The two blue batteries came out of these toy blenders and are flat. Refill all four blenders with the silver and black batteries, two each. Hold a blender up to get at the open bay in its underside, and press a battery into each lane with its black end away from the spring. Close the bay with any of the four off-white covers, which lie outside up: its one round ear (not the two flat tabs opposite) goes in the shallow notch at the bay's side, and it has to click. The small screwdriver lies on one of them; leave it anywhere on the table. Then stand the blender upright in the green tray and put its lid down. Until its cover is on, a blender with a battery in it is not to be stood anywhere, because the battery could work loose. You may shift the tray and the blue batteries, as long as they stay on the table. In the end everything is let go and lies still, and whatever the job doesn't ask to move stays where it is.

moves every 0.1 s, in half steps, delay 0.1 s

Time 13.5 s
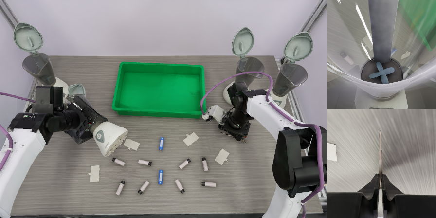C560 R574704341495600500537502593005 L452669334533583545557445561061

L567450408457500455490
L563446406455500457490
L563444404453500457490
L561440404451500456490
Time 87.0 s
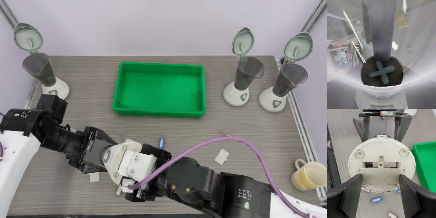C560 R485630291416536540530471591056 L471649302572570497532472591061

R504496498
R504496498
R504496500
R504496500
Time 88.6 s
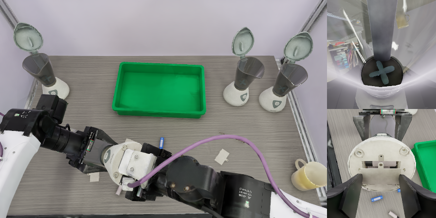C560 R485630291416537539530472591056 L471649302572570497532472591061

hold
R498498500
R496498500502500502490
R496500500
R494500502
R494502502
R492502501
R492502501
R492504503
R490506503
R490508503
R488508505
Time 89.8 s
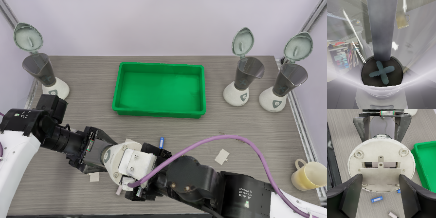C560 R485629291416536539531472591056 L471649302572570496532472591061

R488512505
R485516507
R483518509
R479524511
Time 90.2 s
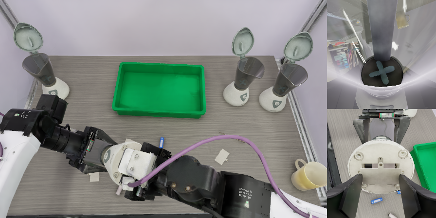C560 R484628292415535540531472591056 L471649302572570496532472591061

R477526510
R479526511
R479524509
R481520509
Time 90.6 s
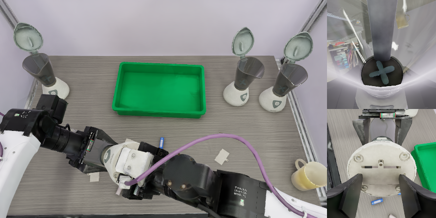C560 R483630292415536539530473591056 L471649302572570497532472591061

R481518509
R483516509
R483514507
R485514507
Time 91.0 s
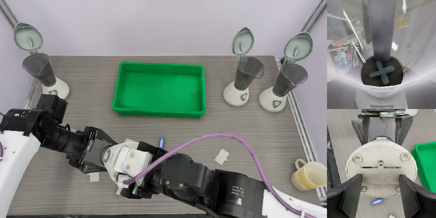C560 R483631293416537539531473591056 L471649302572570497532472591061

R487514507
R488514505
R488512505
R490512503
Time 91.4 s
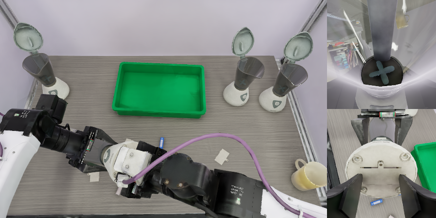C560 R483631293416536540531472591056 L471649303572570497531472591061

R490510503
R490510503
R490510503
R492508501
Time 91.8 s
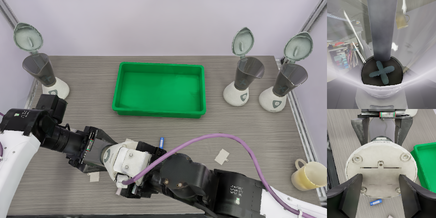C560 R482631293416536539530471591056 L471649303572570497531472591061

R496504500498502500490
R498502498498502500514
R498502498498502500509
R498502498498502500508
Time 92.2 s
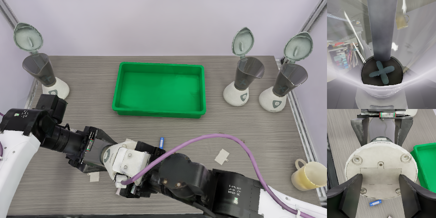C560 R482631293415535540531471591066 L471649303571570497531472591061

R502506498
R502508496
R504508498
R510502495
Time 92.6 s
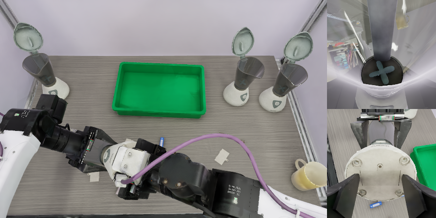C560 R481631293415535540531472591065 L471649303571570497531472591061

R517496491
R523492488
R527488486
R527490488
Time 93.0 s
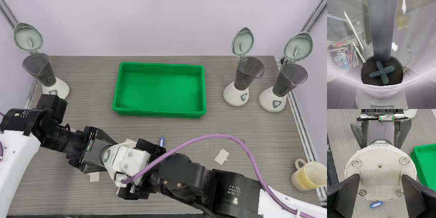C560 R482631293416535540532472591065 L471649302571570496532472591061

R527492490500498498500
R525490492500498500463
R525490492500498500463 L498498502
R523492492500498500473 L496500504
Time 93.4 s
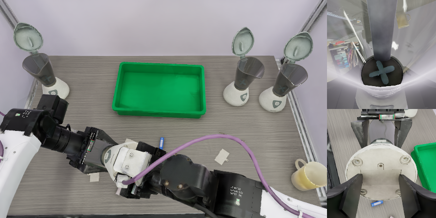C560 R482630292415535540531473591030 L471649302572569496532473591061

R521496493 L496502504
R521496493 L496502504
R521496493 L496502504
R519498493 L496502504
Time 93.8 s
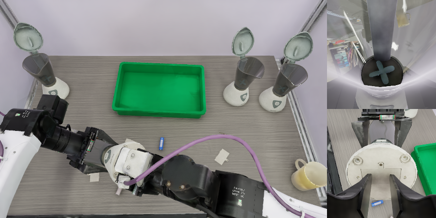C560 R483629292415534540531473591028 L471649302572569495532473591061

R508506497 L498502504
R494518504 L498502502
R481528509500500494500
R473532514 L498502504
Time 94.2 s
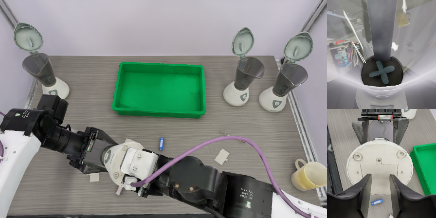C560 R485628292415534540532473591028 L471649302572569495532472591061

R465536520
R458536523
R465526520
R469520516
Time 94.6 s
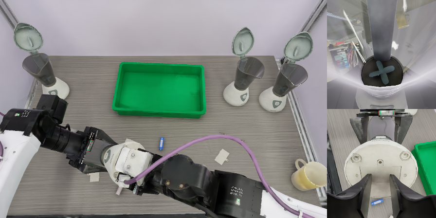C560 R482632293416536540532473591028 L470649303571570497531472591061

R471516512 L504496498
R473512510 L504494496
R488500501 L504494496
R503490492 L504494496
R513482487 L504494496
R523474482 L504494496
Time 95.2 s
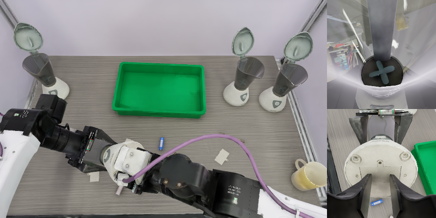C560 R483632293416536541532473591028 L470649303571570497532472591061

R529470480502498500536 L502496498
R530472478500498500536
R517480483500498498527 L498500504
R509486491 L498502504
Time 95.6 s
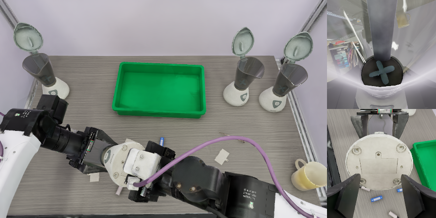C560 R488629291415536540531473591064 L471649302572569496532473591061

R500488494 L498502504
R496484496 L498500504
R494482496 L498500504
R494480496
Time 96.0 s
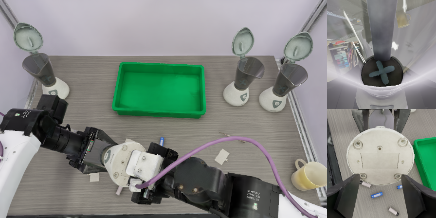C560 R488630291416538539530473591064 L471649302572569496532473591061

R494480498
R494484502
R496492504
R498502504
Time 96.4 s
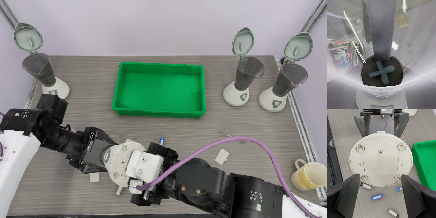C560 R488627290415535539531472591064 L471649302572569496532472591061

R498506502
R498506502
R498506500
R498504500
